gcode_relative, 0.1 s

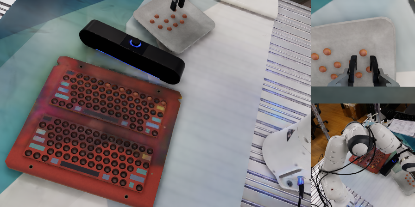R 441 -370 33, -2 0 -100, -57 -82 1, 24. Camera 385 415 733, 1 -50 -87, -93 -31 18

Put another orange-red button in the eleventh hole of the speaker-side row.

G91 G1 X0.2 Y-0.1 Z-0.4 A0.0 B0.0 C0.0 S22.8
